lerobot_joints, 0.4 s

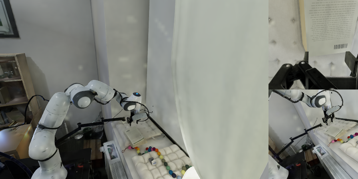R joints 14 30 11 -99 7 131 -85, 612 303 166, -4 19 -98, -98 -22 0, 67. Camera 392 -695 896, 21 92 -34, 98 -22 0
{"j1.pos": 13.8, "j2.pos": 30.4, "j3.pos": 10.9, "j4.pos": -98.5, "j5.pos": 7.2, "j6.pos": 130.8, "j7.pos": -84.7, "grip.pos": 78}

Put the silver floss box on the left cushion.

{"j1.pos": 9.8, "j2.pos": 27.2, "j3.pos": 9.6, "j4.pos": -102.6, "j5.pos": 7.3, "j6.pos": 129.8, "j7.pos": -89.1, "grip.pos": 79}
